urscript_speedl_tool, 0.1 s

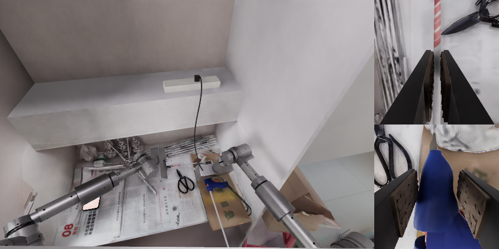R 106 794 480, -14 94 31, 97 6 25, 35. L -97 813 554, 27 86 44, 14 42 -90, 5. Base. Camera 900, 1 68 74, 100 -1 0

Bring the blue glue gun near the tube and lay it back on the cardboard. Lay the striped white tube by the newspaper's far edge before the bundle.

speedl(in_tool([-0.004, 0.022, 0.001, -0.09, -0.02, 0.06]), a=5) # right
rq_move(255) # right
speedl(in_tool([-0.044, -0.016, 0.007, 0.00, 0.00, 0.00]), a=5) # left
rq_move(251) # left
set_base([0.000, 0.000, 0.00])
